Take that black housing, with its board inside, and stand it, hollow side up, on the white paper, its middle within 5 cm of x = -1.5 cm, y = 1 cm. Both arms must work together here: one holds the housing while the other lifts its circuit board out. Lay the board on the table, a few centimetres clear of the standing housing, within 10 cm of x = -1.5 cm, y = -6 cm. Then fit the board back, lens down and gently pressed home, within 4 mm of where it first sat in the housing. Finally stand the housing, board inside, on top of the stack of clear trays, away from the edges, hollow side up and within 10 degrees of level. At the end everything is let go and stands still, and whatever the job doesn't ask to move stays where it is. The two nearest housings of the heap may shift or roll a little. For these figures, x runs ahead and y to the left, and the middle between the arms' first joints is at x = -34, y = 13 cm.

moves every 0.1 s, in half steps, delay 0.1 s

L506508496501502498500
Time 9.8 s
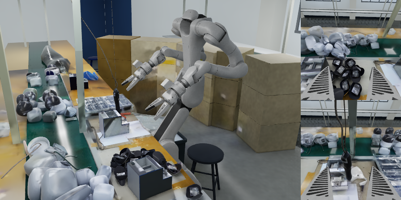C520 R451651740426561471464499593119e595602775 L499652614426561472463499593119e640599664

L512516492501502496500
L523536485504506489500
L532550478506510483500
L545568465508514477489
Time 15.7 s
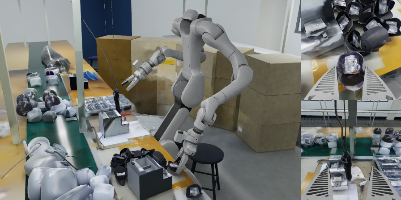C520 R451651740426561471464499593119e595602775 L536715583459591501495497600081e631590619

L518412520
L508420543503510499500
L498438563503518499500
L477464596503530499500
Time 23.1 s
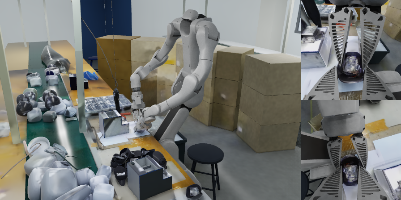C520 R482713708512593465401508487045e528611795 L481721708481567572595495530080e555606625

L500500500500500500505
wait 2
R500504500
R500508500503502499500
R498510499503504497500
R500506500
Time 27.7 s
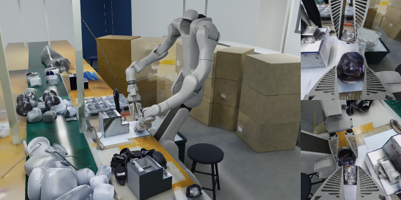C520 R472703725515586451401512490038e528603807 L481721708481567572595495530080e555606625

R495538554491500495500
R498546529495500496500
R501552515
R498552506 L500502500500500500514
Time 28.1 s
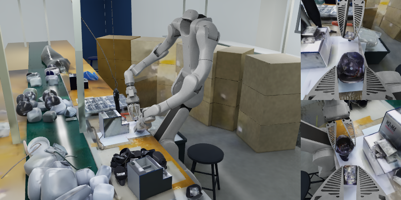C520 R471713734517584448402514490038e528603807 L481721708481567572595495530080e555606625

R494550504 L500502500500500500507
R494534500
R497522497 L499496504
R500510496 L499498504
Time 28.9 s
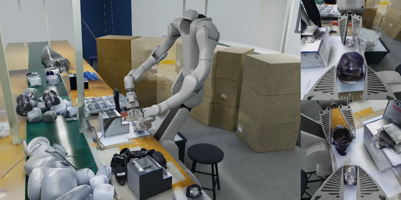C520 R471721735517584448402514490038e526606803 L481722708481567572595495530087e555606625

R500496494
R502498494
R503498497
hold
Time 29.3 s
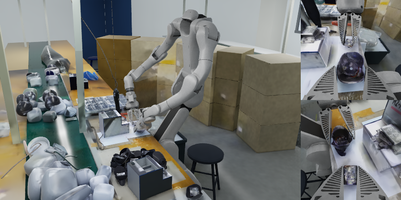C520 R470721735517584448401514490038e526606803 L481722708481566572595495530087e555606625

hold
R503504499
R500506500
R499510502
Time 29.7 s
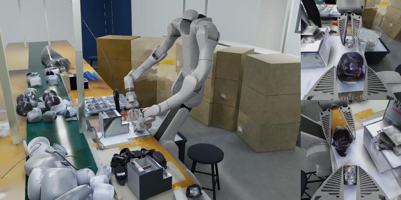C520 R471721734518583448402514489038e526606802 L481722708481566572595495530087e555606625

R499512502
R499512502
R497512503
R496512505
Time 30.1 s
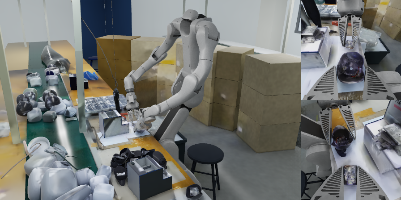C520 R471722733518583447402514489038e525607801 L481722708481566572595495530087e555606625

R500500500500500500500
R500500500
hold
R500504506
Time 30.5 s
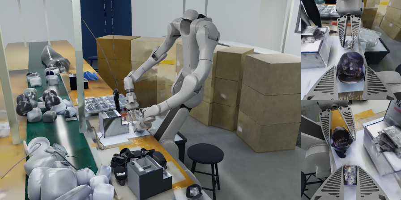C520 R471722732518583447402514489038e525607801 L481722708481566572595495530087e555606625

R500504506
R500504506500500500522
R500504504500500500522
R499502502500500500514
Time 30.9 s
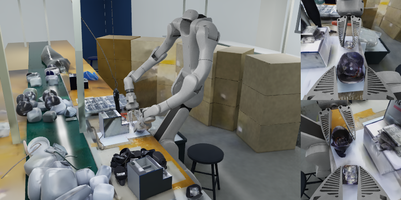C520 R471723733518583447402514489056e525607801 L481722708481566572595495530087e555606625

hold
hold
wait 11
R500500500500500500495 L500500500500500500495
R500500500500500500495 L500500500500500500495
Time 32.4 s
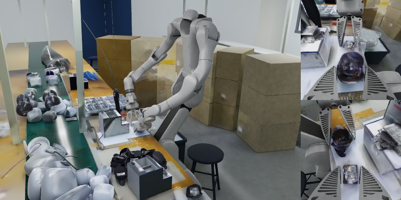C520 R471723733518583447402514489057e525607801 L481722708481567572595495530084e555606625

R500500500500500500494 L500500500500500500491
R500500500500500500494 L500500500500500500491
R500500500500500500495 L500500500500500500491
R500500500500500500494 L500500500500500500495
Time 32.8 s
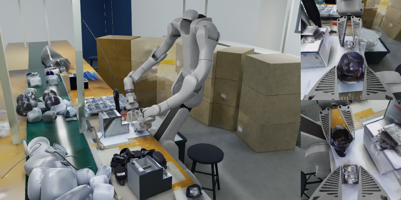C520 R471723733518583447402514489047e525607801 L481722708481567572595495530081e555606625

R500500500500500500494 L500500500500500500495
R500500500500500500494 L500500500500500500495
R500500500500500500494 L500500500500500500505
R500500500500500500494
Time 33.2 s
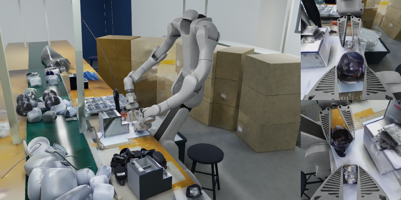C520 R471723733518583447402514489039e525607801 L481722708481567572595495530081e555606625

R500500500500500500494
R500498500500500500495
R500498500500500500495
R500500500500500500507
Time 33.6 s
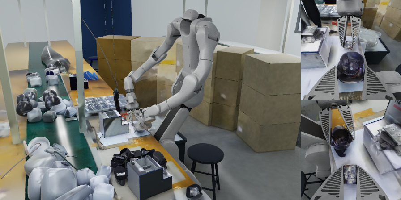C520 R470723733518583447402514489038e525607801 L481722708481567572595495530081e555606625

hold
hold
hold
R503490499
R503478497
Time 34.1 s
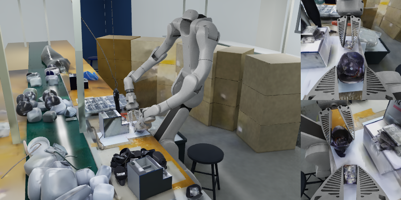C520 R470722733518583447402514489038e525606802 L481722708481567572595495530081e555606625

R507450494
R510428491
R522424470506500500500
R532430452513500500500
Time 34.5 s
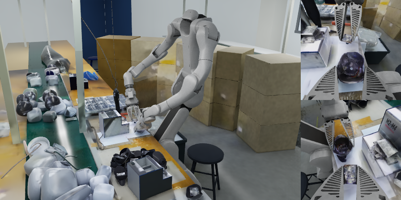C520 R471709730517584448401513489038e526604806 L481722708481567572595495530081e555606625

R542456422520498503500
R545482406527498508500
R531490403523500508500
R515494414516500508500
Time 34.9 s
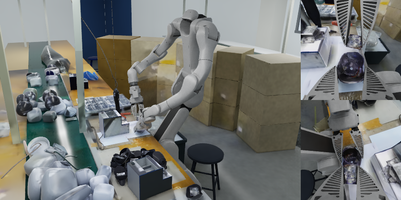C520 R481705714515592463401513490038e525605803 L481722708481567572595495530081e555606625

R503516446509500505500
R498534470
R495544492
R499540497
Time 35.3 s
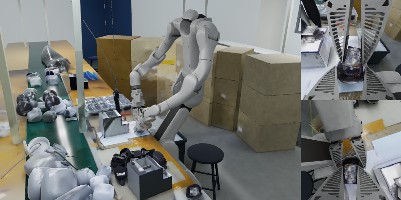C520 R482711708514593467401511490038e524609795 L481722708481567572595495530081e555606625

R498530499
R499522502
R502512501
R503506499
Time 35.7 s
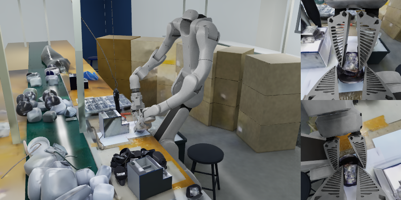C520 R481715708513593467401511490038e524610794 L481722708481567572595495530081e555606625

R504504500
R503504499
R503504499
R503504499
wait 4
R501502503
R501506503498498499500
R500508504
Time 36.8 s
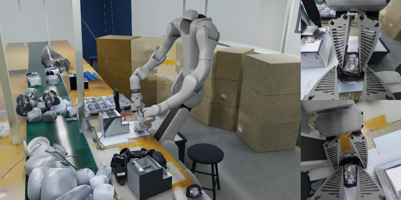C520 R482716708514593467401511489038e525610794 L481722708481567572595495530081e555606625

R499508504
R499506502
R500506500
R501504503
